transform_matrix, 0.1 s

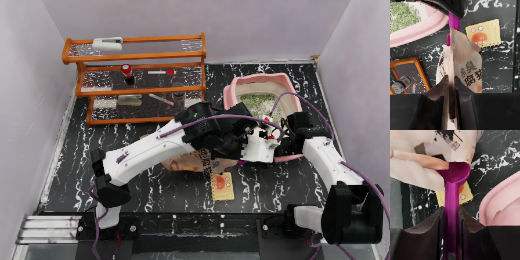R 192 -159 135, 6 92 -39, 87 -24 -43, 21. L 169 -75 257, 21 -43 -88, -93 18 -31, 7. Camera -166 10 934, 51 1 -86, 0 -100 -1
right matrix: 0.493 0.868 0.061 0.192 0.313 -0.243 0.918 -0.159 0.812 -0.434 -0.392 0.135; gripper: 0.021
left matrix: -0.294 -0.933 0.209 0.169 -0.885 0.183 -0.428 -0.075 0.361 -0.310 -0.879 0.257; gripper: 0.007

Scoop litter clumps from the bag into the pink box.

right matrix: 0.429 0.902 0.040 0.198 0.278 -0.174 0.945 -0.145 0.859 -0.394 -0.325 0.151; gripper: 0.000
left matrix: -0.302 -0.930 0.210 0.167 -0.864 0.174 -0.472 -0.060 0.403 -0.324 -0.856 0.263; gripper: 0.000
